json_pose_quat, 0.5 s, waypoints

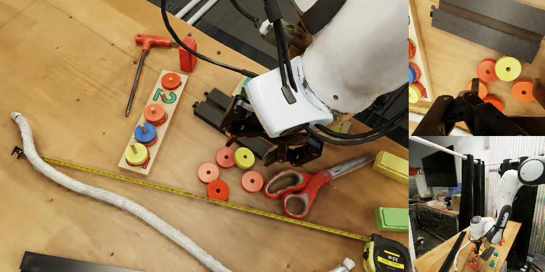R 557 60 57, 19 -26 -95, -41 85 -32, 61. Camera 766 185 555, -31 -34 -89, -74 68 0
{"arm": {"position": [0.557, 0.060, 0.057], "rotation": [0.065, -0.226, 0.960, -0.151], "gripper": 0.061}}

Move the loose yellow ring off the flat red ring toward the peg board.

{"arm": {"position": [0.552, 0.057, 0.023], "rotation": [0.058, -0.172, 0.973, -0.140], "gripper": 0.062}}
